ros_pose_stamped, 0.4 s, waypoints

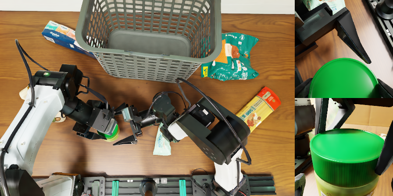R 188 119 104, -28 96 -6, 96 28 1, 96. L 183 132 149, -26 -57 -78, -92 39 2, 65. Camera 61 29 788, 33 -4 -94, -2 -100 3
right_pose: {position: {x: 0.1882, y: 0.1189, z: 0.1042}, orientation: {x: -0.434, y: -0.585, z: -0.413, w: 0.547}}
right_gripper: {position: 0.0956}
left_pose: {position: {x: 0.1834, y: 0.1321, z: 0.1489}, orientation: {x: 0.525, y: -0.783, z: 0.175, w: 0.282}}
left_gripper: {position: 0.0648}

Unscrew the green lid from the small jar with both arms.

right_pose: {position: {x: 0.1875, y: 0.1259, z: 0.1014}, orientation: {x: -0.441, y: -0.580, z: -0.409, w: 0.549}}
right_gripper: {position: 0.0914}
left_pose: {position: {x: 0.1836, y: 0.1321, z: 0.1490}, orientation: {x: 0.525, y: -0.784, z: 0.175, w: 0.282}}
left_gripper: {position: 0.0236}
